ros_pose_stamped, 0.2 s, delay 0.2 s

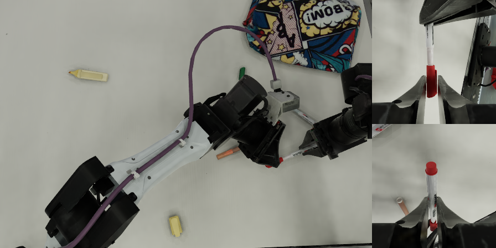R 266 -284 58, -4 5 -100, -94 -33 3, 9. L 245 -200 65, -25 -82 -52, -67 -25 70, 13. Camera 143 0 758, 27 -1 -96, -4 -100 -1
right_pose: {position: {x: 0.2661, y: -0.2844, z: 0.0578}, orientation: {x: -0.816, y: 0.577, z: 0.032, w: 0.007}}
right_gripper: {position: 0.0090}
left_pose: {position: {x: 0.2452, y: -0.2000, z: 0.0653}, orientation: {x: 0.786, y: -0.378, z: 0.074, w: 0.483}}
left_gripper: {position: 0.0127}

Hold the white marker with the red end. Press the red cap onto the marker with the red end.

right_pose: {position: {x: 0.2571, y: -0.2645, z: 0.0629}, orientation: {x: -0.810, y: 0.584, z: 0.051, w: 0.025}}
right_gripper: {position: 0.0000}
left_pose: {position: {x: 0.2511, y: -0.2089, z: 0.0740}, orientation: {x: 0.772, y: -0.387, z: 0.102, w: 0.493}}
left_gripper: {position: 0.0000}
